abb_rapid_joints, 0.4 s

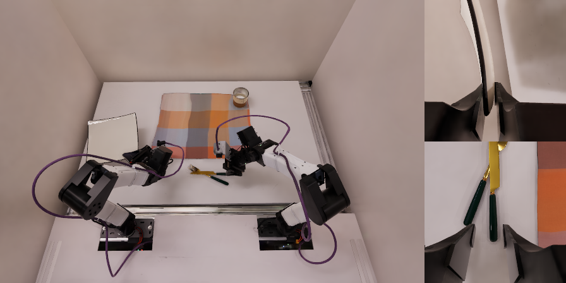R joints 29 82 47 -28 -36 -49, 222 -89 72, 2 69 -72, 100 -4 -2, 35. L joints -33 86 26 6 -71 36, 275 332 94, 67 69 -26, -17 -20 -96, 6. Camera -170 -28 966, 51 0 -86, -1 -100 -1
T_ROB_R: MoveAbsJ [29.1,82.3,47.2,-28.4,-36.4,-48.6], vmax, fine, tool0;
T_ROB_R: g_MoveTo 35.1;
T_ROB_L: MoveAbsJ [-32.6,86.4,26.0,6.0,-70.9,36.2], vmax, fine, tool0;
T_ROB_L: g_MoveTo 5.7;

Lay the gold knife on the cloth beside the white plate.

T_ROB_R: MoveAbsJ [30.0,85.6,45.8,-23.5,-36.3,-48.5], vmax, fine, tool0;
T_ROB_R: g_MoveTo 35.8;
T_ROB_L: MoveAbsJ [-32.9,84.9,24.7,9.1,-69.4,39.2], vmax, fine, tool0;
T_ROB_L: g_MoveTo 0.0;
